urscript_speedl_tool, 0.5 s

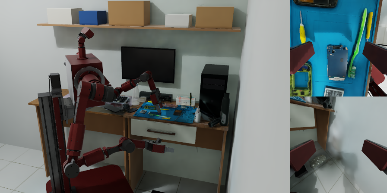R 135 836 1379, 87 35 34, 45 -29 -85, 92. L 118 796 1907, 33 94 -8, -21 0 -98, 92. Camera 848, 0 34 94, 100 0 0

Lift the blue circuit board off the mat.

speedl(in_tool([0.000, 0.000, 0.000, 0.00, 0.00, 0.00]), a=5) # right
rq_move(1) # right
speedl(in_tool([-0.011, -0.004, 0.020, 0.00, 0.00, 0.00]), a=5) # left
rq_move(1) # left
